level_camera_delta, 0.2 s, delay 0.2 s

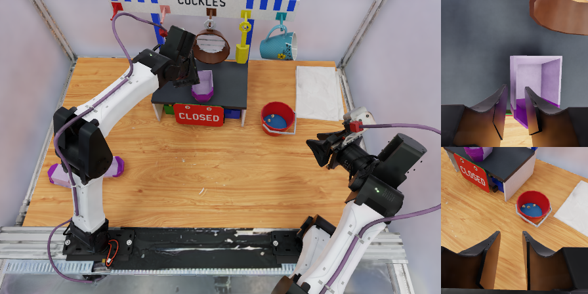R 251 592 329, -51 23 83, 85 -2 52, 29. L -84 670 584, 14 72 68, 97 -24 6, 25. Camera 855, 1 89 46, 100 -2 0

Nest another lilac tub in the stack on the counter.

R500500500500500500501 L495484486498500502501
